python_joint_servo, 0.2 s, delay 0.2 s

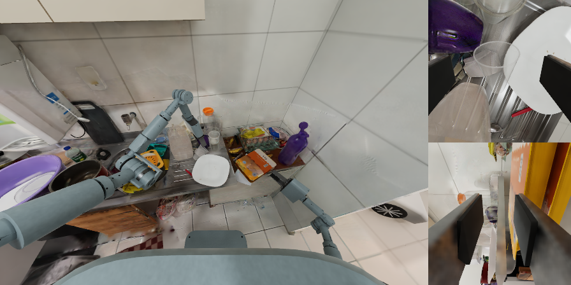R joints 96 -81 -66 -70 111 66 -23, 496 -370 -10, 81 59 0, 1 0 -100, 30. L joints -155 -104 123 -63 -32 105 14, 651 91 139, 0 -24 -97, -84 -52 13, 87. Base. Camera 122 1 680, 69 0 -73, 0 -100 -1
right.servo_j([1.683, -1.421, -1.146, -1.226, 1.931, 1.144, -0.404])
right.gripper.move(0.030)
left.servo_j([-2.704, -1.808, 2.143, -1.103, -0.552, 1.831, 0.250])
left.gripper.move(0.087)
base.move(0.000, 0.000, 0.000)

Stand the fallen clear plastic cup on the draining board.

left.servo_j([-2.732, -1.841, 2.197, -1.036, -0.505, 1.891, 0.214])
left.gripper.move(0.088)
base.move(0.000, 0.000, -0.001)
